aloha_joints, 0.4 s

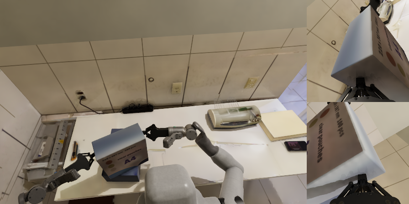R joints 48 33 -38 -112 12 -1 43, 380 95 375, 12 99 -4, 54 -3 84, 0. L joints 51 49 -84 -119 -54 -1 -75, 285 340 375, 64 -75 -18, -66 -41 -63, 0. Camera -71 56 1129, 66 -4 -75, -9 -100 -3
[0.887, 0.848, -1.471, -2.071, -0.942, -0.017, -1.317, 0.00, 0.834, 0.568, -0.668, -1.950, 0.216, -0.020, 0.754, 0.00]

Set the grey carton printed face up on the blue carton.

[0.991, 0.841, -1.492, -2.076, -0.989, -0.093, -1.290, 0.00, 0.825, 0.544, -0.690, -1.958, 0.204, -0.048, 0.743, 0.00]
